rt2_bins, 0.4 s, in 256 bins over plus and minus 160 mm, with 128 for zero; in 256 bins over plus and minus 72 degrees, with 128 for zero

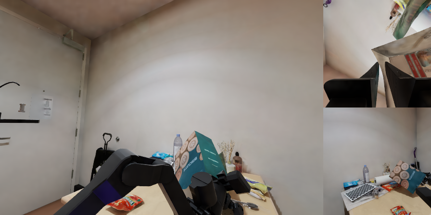R 531 -324 190, 92 -23 30, 36 79 -49, 8. Camera -38 -298 387, 92 37 10, 37 -93 3

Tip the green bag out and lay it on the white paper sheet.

0 126 150 134 118 124 130 255
